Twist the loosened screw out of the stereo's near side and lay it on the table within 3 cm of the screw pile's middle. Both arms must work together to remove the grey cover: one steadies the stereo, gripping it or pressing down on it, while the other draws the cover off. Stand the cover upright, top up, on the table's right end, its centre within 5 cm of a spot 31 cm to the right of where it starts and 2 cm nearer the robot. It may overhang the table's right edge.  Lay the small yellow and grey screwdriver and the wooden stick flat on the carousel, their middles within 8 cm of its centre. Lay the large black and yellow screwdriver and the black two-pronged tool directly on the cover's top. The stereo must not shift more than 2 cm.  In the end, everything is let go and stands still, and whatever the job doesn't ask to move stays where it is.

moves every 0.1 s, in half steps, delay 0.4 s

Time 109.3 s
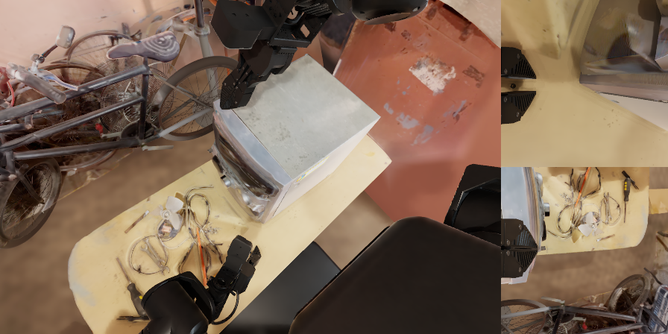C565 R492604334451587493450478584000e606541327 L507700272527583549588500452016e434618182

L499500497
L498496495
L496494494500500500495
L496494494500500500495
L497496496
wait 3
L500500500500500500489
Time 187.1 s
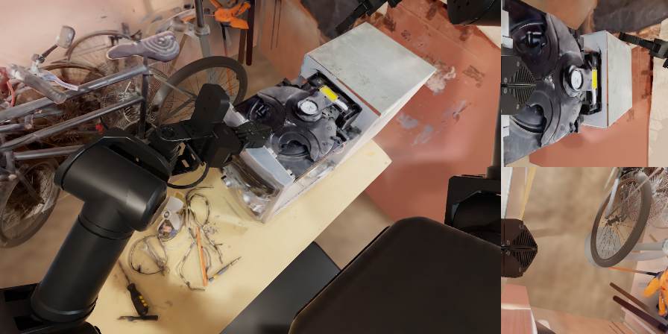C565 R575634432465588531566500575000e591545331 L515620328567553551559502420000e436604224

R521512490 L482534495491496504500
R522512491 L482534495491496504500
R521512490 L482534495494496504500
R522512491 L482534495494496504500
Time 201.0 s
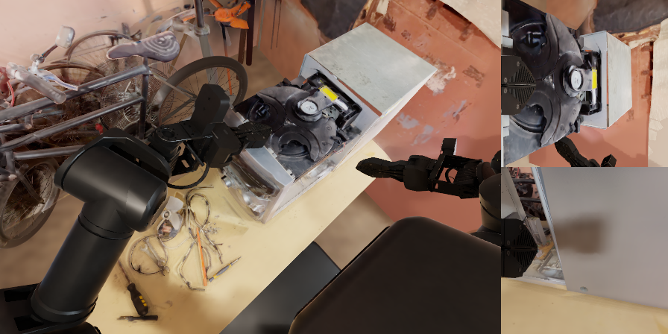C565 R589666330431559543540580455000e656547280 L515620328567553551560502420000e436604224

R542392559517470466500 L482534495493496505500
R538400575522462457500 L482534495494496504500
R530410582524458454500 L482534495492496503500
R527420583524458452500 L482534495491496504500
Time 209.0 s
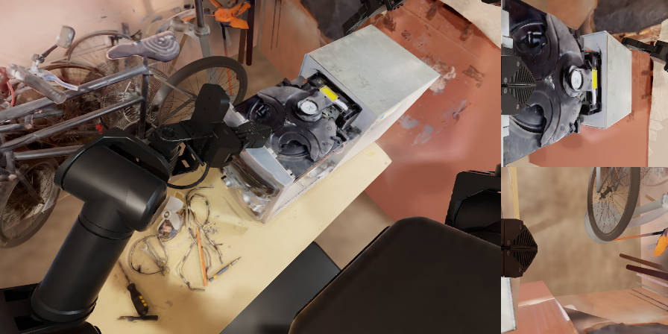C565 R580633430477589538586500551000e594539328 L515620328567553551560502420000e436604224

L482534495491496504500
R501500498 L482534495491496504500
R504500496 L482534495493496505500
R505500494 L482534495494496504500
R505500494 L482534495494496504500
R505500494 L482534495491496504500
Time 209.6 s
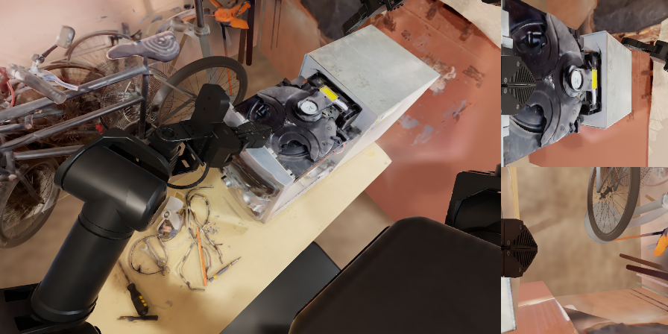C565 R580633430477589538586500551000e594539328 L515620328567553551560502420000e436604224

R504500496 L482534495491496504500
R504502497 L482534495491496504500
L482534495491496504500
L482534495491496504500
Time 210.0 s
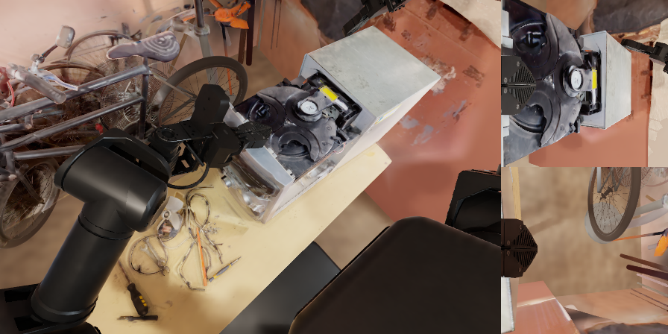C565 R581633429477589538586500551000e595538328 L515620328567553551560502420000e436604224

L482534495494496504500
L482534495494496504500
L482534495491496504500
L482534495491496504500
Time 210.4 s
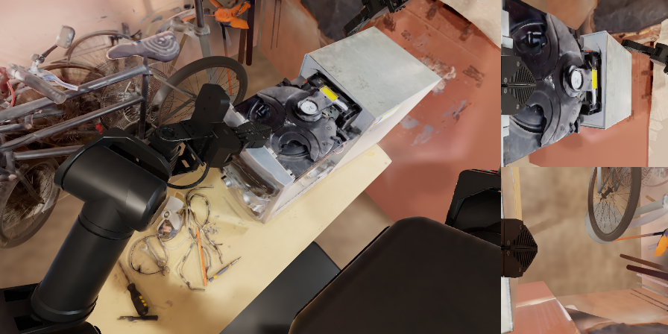C565 R581633428477589538586500551000e596537327 L515620328567553551560502420000e436604224

L482534495491496504500
L482534495494496504500
L482534495494496504500
R504500497 L482534495491496504500
R504500496 L482534495491496504500
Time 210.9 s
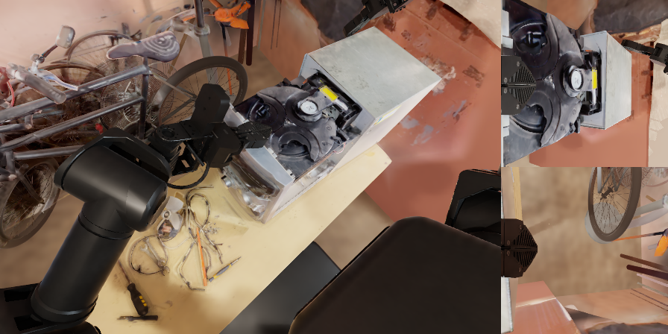C565 R581633428477589538586500551000e596537327 L515620328567553551560502420000e436604224

R505500494 L482534495491496504500
R505498494 L482534495491496504500
R505498494 L482534495492496503500
R503500495 L482534495494496504500
R502500496 L482534495493496505500
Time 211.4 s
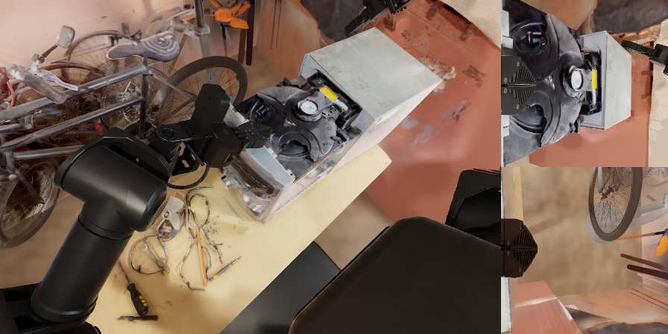C565 R582633428477589538586500551000e596537327 L515620328567553551560502420000e436604224

R502502496 L482534495491496504500
R502502496 L482534495491496504500
R502502496 L482534495491496504500
R502502496 L482534495494496504500
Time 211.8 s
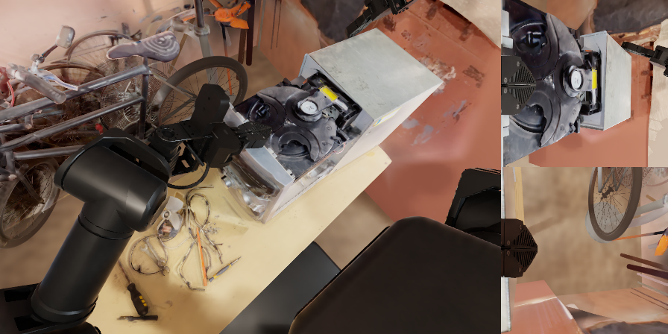C565 R582633427477589539586500551000e597536326 L515620328567553551560502420000e436604224

R502502496 L482534495494496504500
R502502496 L482534495491496504500
R502502496 L482534495491496504500
R502502496 L482534495491496504500
R501504498 L482534495493496505500
R501504498 L482534495493496505500
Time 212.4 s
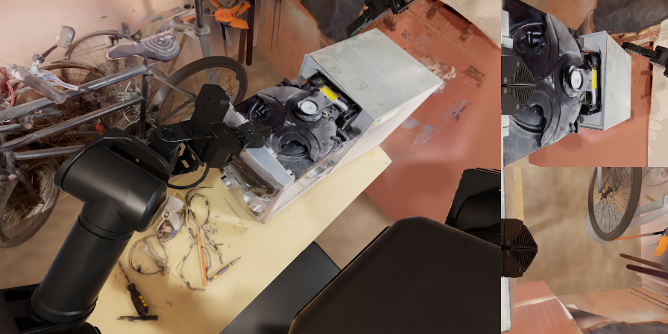C565 R582633427477589539586500551000e597535326 L515620328567553551560502420000e436604224

R495484506 L482534495492496503500
R486464515 L482534495492496503500
R490422497 L482534495491496504500
R496386482504500504500 L482534495493496505500
R518398442504504511500 L482534495494496504500
R538432407500508513500 L482534495492496503500
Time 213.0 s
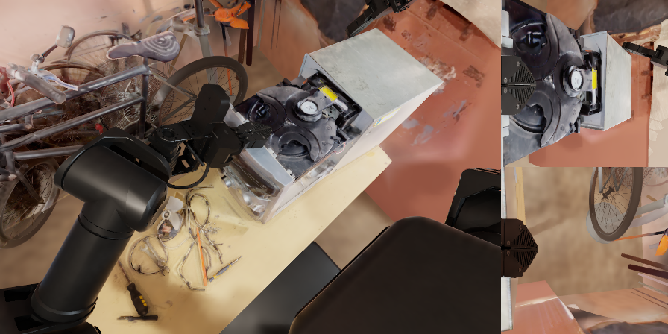C565 R583632427477590537586501551000e597534326 L515620328567553551560502420000e436604224

R546454387496508516500 L482534495491496504500
R548456388498510517500 L482534495491496504500
R552458389498510517500 L482534495491496504500
R552458389498510517500 L482534495493496505500
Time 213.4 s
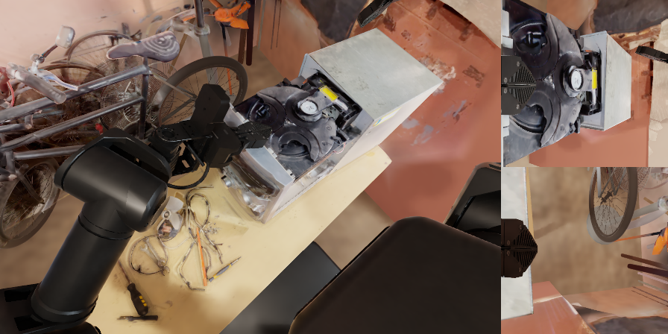C565 R587617417476590537587503548000e602524317 L515620328567553551560502420000e436604224

R554462389495512518500 L482534495493496505500
R553464386495514518500e535472388 L482534495492496503500
R543484385492522525500e531484395 L482534495492496503500
R530502383487528534500 L482534495493496505500
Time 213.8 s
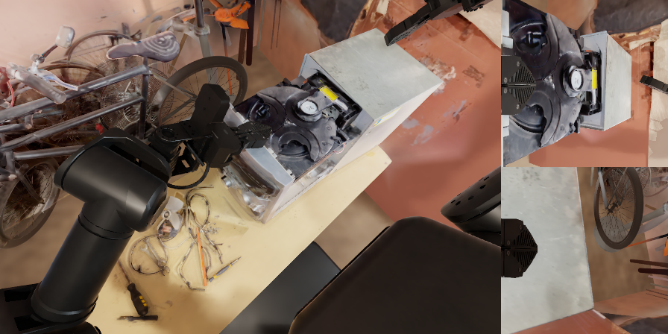C565 R598612392470589534590515542000e618514297 L515620328567553551560502420000e436604224

R509528395482534545500 L482534495493496505500
R492544409479540550500 L482534495492496503500
R482556417476540551500 L482534495492496503500
R475560425476540551500 L482534495491496504500
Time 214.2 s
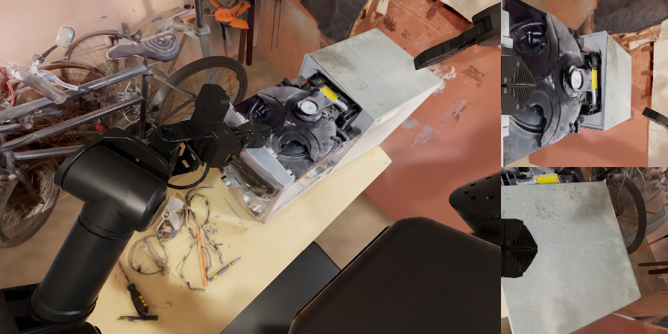C565 R607610366460586531590532528000e627510276 L515620328567553551560502420000e436604224

R474568428476540551500 L482534495493496505500
R472572427476540551500e542540501 L482534495493496505500
R462588438482534540500e543548517 L482534495492496503500
R456604446486526529500 L482534495492498503500
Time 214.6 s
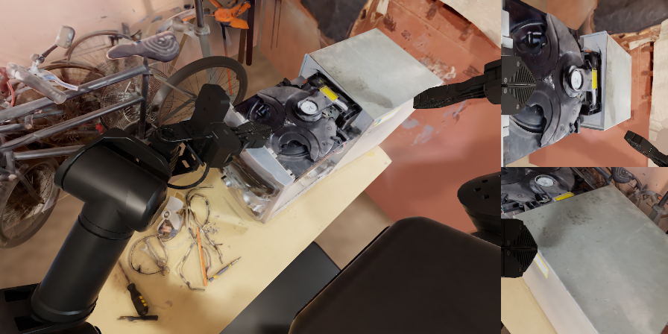C565 R605621346440574531577564496000e636515267 L515620328567553551560502420000e436604224

R442608459492512516500 L482534495493498505500
R440612472497504505500 L482534495493496505500
R438612480 L482534495493496505500
R437614479e523604588 L482534495491496504500
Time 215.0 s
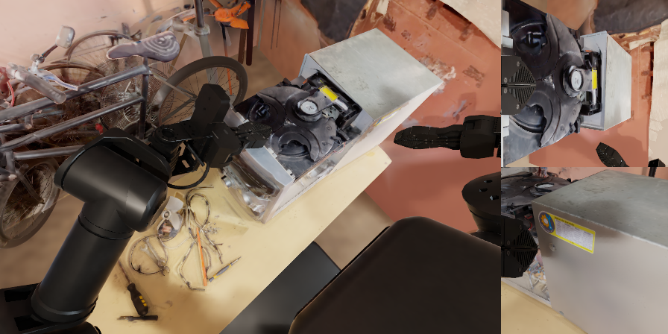C565 R598638332428558537549581469000e645524269 L515620328567553551560502420000e436604224

R442602486e508602589 L482534495491496504500
R446592491 L482534495494496504500
R460570518 L482534495494496504500
R468552536 L482534495491496504500
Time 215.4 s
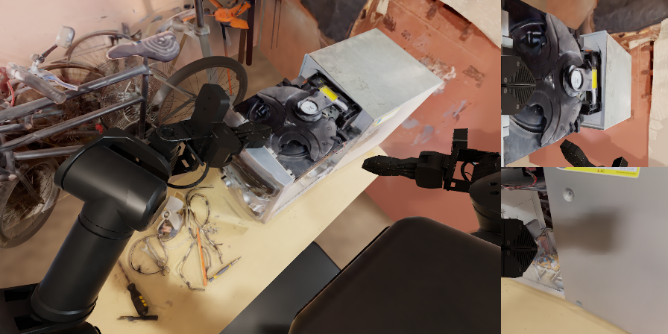C565 R585662325427556538545582465000e654542281 L515620328568553551559502420000e436604224

R489526535 L482534495491496504500
R501508521 L482534495491496504500
R510500516 L482534495493496505500
R509500513 L482534495494496504500
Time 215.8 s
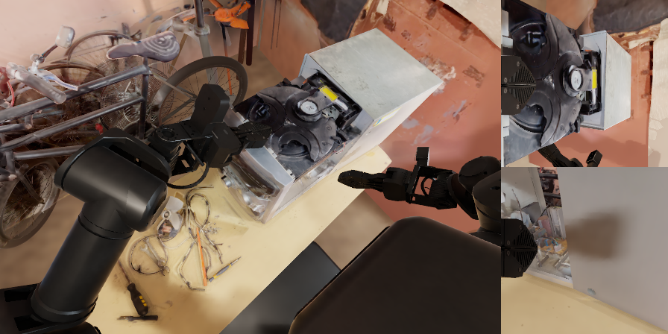C565 R574679324426556537544582464000e654560295 L515620328568553551559502420000e436604224

R509500513 L482534495492496503500
R509500513 L482534495491496504500
R505500512 L482534495491496504500
R504498509 L482534495491496504500
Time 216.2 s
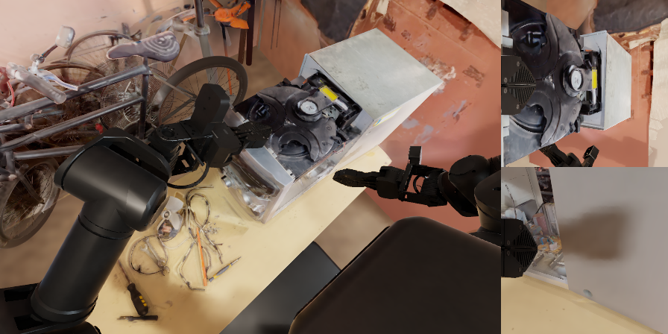C565 R573681325426556537544583464000e653563298 L515620328567553551559502420000e436604224

R502498505 L482534495491496504500
L482534495493496505500
L482534495494496504500
L482534495494496504500
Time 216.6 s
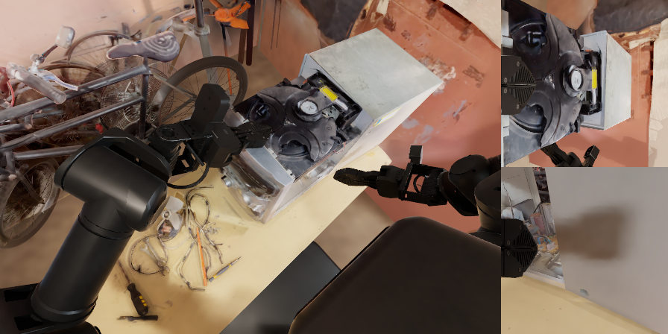C565 R573681327426556538544583465000e653563298 L515620328567553551559502420000e436604224

R498500504 L482534495492496503500
R497502505 L482534495491496504500
R496502507 L482534495491496504500
R495502506 L482534495491496504500
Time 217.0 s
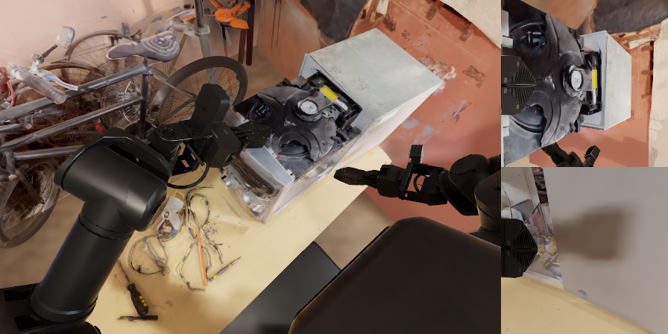C565 R573681327426556538544583465000e653563298 L515620328567553551559502420000e436604224

R494500504 L482534495491496504500
R494502504 L482534495491496504500
R494502504 L482534495494496504500
R493502505 L482534495494496504500
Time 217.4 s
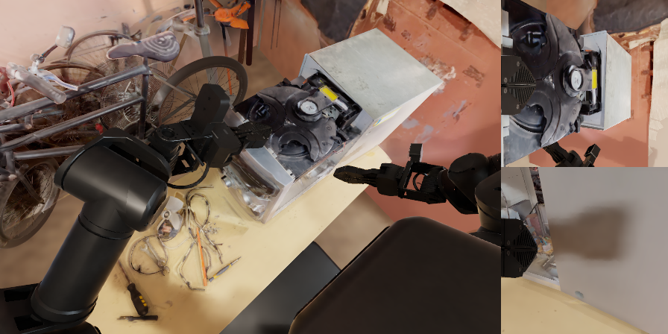C565 R573681329426556539544583465000e653563298 L515620328567553551559502420000e436604224

R493502505 L482534495491496504500
R494502504 L482534495491496504500
R495502502 L482534495491496504500
R494502504 L482534495494496504500
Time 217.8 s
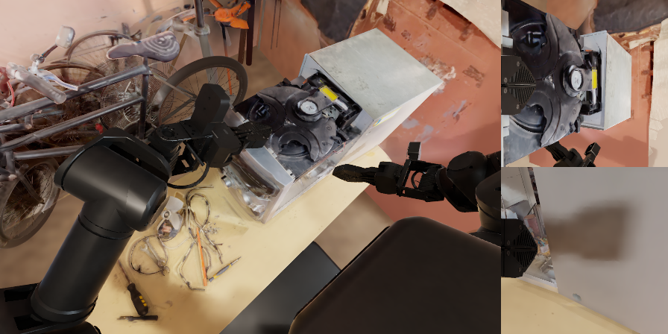C565 R573681330427556539544583465000e653564298 L515620328567553551559502420000e436604224

R493502505 L482534495494496504500
R493500505 L482534495491496504500
R496500504 L482534495491496504500
R496502504 L482534495491496504500
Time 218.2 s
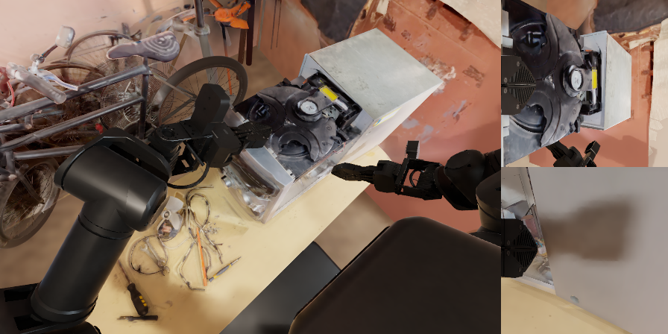C565 R572681331427556539544583465000e653564299 L515620328567553551559502420000e436604224

R497502505 L482534495491496504500
R496502504 L482534495491496504500
R496502507 L482534495494496504500
R497500505 L482534495494496504500
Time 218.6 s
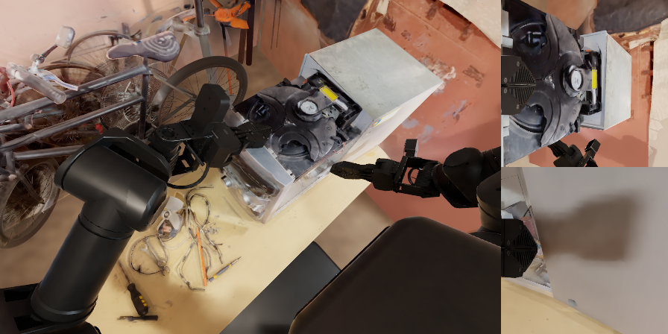C565 R571681332426556539544583465000e653565299 L515620328567553551559502420000e436604224

R503500504 L482534495491496504500
R505500503 L482534495491496504500
R504500504 L482534495491496504500
R504498504 L482534495494496504500
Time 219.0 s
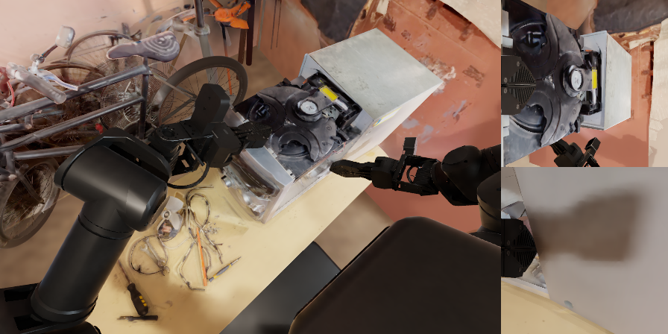C565 R571682334426556539544583465000e653565299 L515620328567553551559502420000e436604224

R504498504 L482534495494496504500
R506498505 L482534495491496504500
R504498504 L482534495491496504500
R507498508 L482534495491496504500
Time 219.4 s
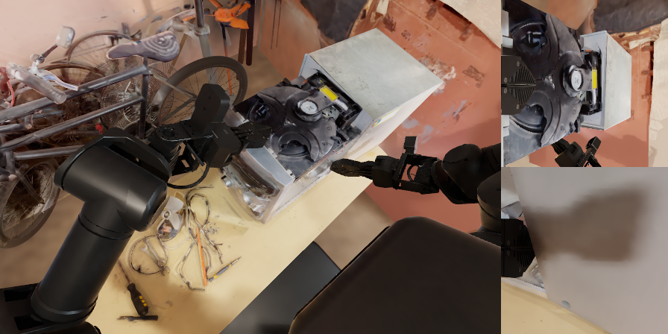C565 R572682335426556538544583465000e653565299 L515620328567553551559502420000e436604224

R509496509 L482534495491496504500
R510496512 L482534495492496503500
R510498512 L482534495494496504500
R512498513 L482534495493496505500
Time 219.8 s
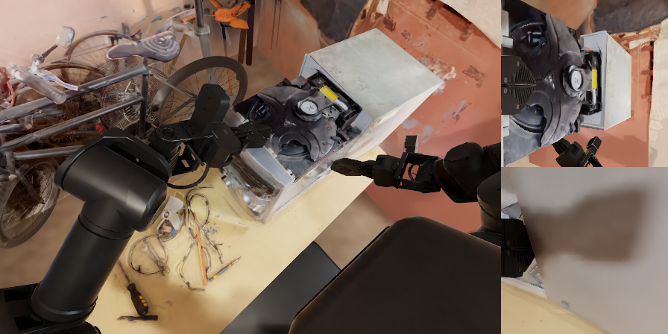C565 R572681335426556538544583465000e653564299 L515620328567553551559502420000e436604224

R514496516 L482534495491496504500
R516496517 L482534495491496504500
R516498517 L482534495491496504500
R514500516 L482534495494496504500
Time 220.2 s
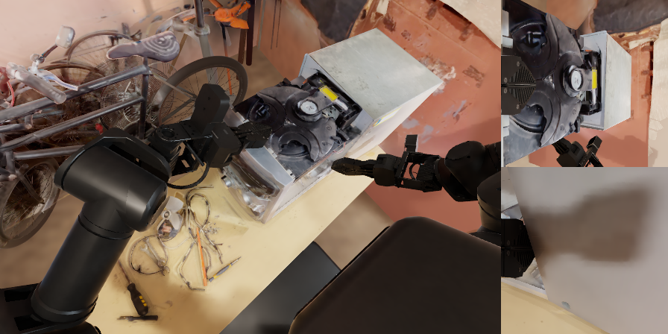C565 R572681335425555537544583464000e653564298 L515620328567553551560502420000e436604224

R510500512 L482534495494496504500
L482534495491496504500
L482534495491496504500
L482534495491496504500
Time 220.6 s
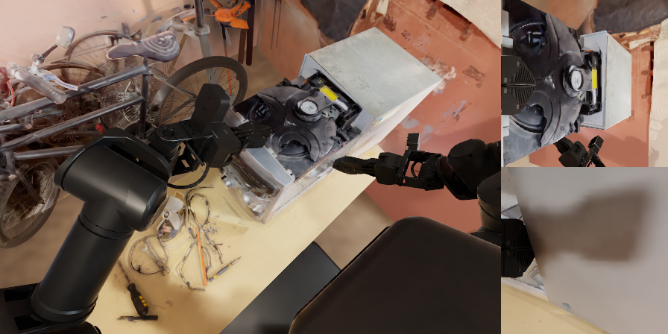C565 R574680336426556538544583465000e653563298 L515620328567553551560502420000e436604224

L482534495493496505500
L482534495494496504500
L482534495492496503500
L482534495491496504500
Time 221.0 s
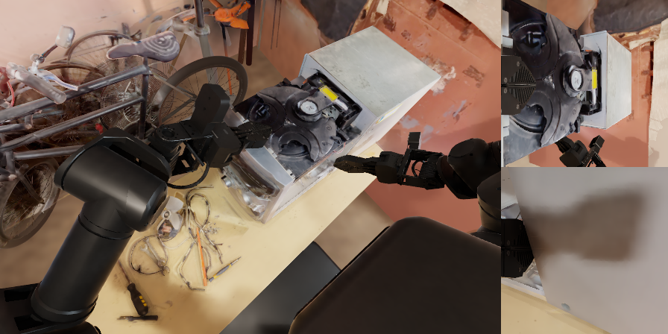C565 R574680337426556538544583465000e653563298 L515620328567553551560502420000e436604224

L482534495491496504500
L482534495491496504500
L482534495491496504500
L482534495493496505500
R501500503 L482534495494496504500
R502500505 L482534495494496504500
R503498508 L482534495492496503500
R503498508 L482534495491496504500
R502498505 L482534495491496504500
R503500504 L482534495491496504500
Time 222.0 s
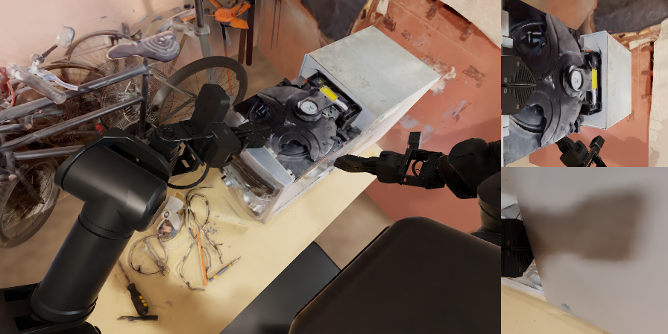C565 R575680337426556538544583465000e654563297 L515620328567553551560502420000e436604224

R501500503 L482534495491496504500
R501500503 L482534495493496505500
R501500503 L482534495494496504500
L482534495492496503500
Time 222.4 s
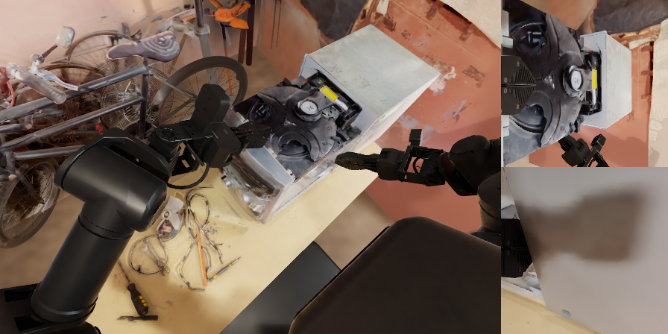C565 R576679340426555539544583465000e654563297 L515620328567553551560502420000e436604224

L482534495491496504500
L482534495491496504500
L482534495491496504500
L482534495492496503500
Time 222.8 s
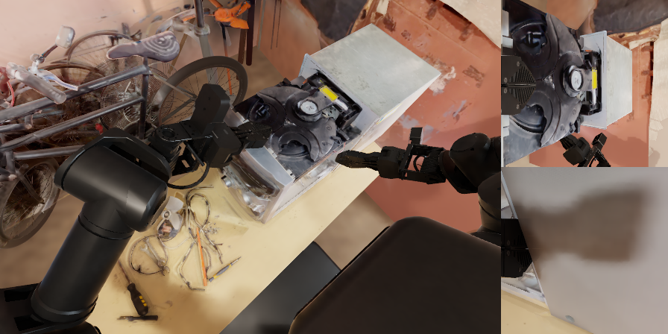C565 R576679341426555539544583465000e654562297 L515620328567553551560502420000e436604224

L482534495494496504500
L482534495493496505500
L482534495491496504500
L482534495491496504500
R499498484 L482534495491496504500
R500496469 L482534495493496505500
R521484450 L482534495494496504500
R539474441 L482534495492496503500
R552452450502498496500 L482534495491496504500
R553430462503496495500 L482534495491496504500
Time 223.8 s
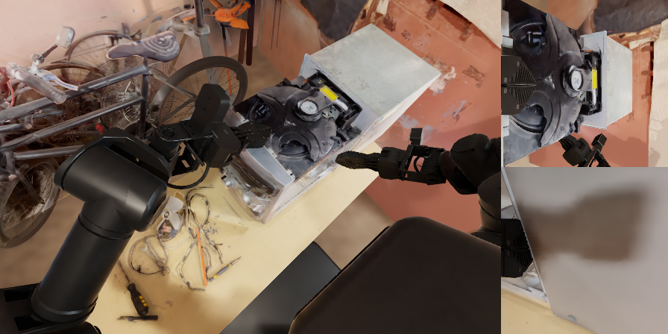C565 R576679339426556539544583465000e654561296 L515620328567553551560502420000e436604224

R553402489505494489500 L482534495491496504500
R549384505506490488500e465378433 L482534495494496504500
R548374515511488488500e448378438 L482534495494496504500
R548378515510488485500 L482534495491496504500
